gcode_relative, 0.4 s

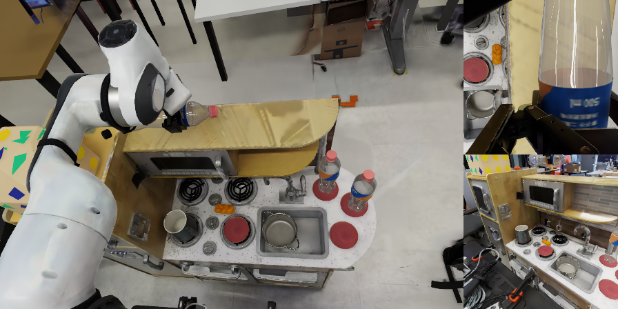R 784 116 500, 21 5 -98, 98 6 21, 65. Camera 308 -202 1141, 47 22 -85, 11 -97 -19

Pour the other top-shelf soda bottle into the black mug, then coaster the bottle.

G91 G1 X-77.6 Y17.6 Z-8.0 A5.1 B7.4 C18.7 S25.1
